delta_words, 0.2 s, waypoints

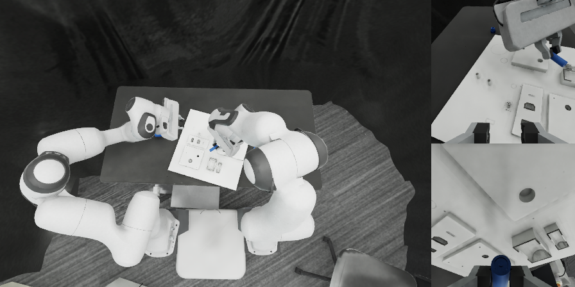R -12 1087 337, -51 77 -38, 59 0 -81, 14. L -187 1030 441, 64 77 1, 2 0 -100, 26. Camera 1177, -1 95 31, 100 1 0

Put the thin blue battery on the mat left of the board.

R left 47 up 9 away 41 cw 14 close 14 L right 0 tipaway 0 open 1
